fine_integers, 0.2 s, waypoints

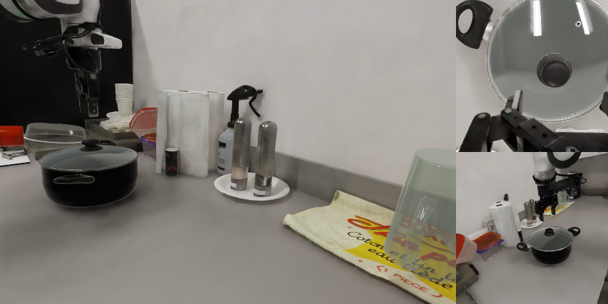R 531 159 216, 0 -1 -100, 11 99 -1, 83. Camera 264 -620 329, 68 68 -25, 72 -70 5
53078,15907,21571,-1780,-31360,147,8336

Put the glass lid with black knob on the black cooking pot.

53249,16129,21286,-1586,-31338,-76,8360
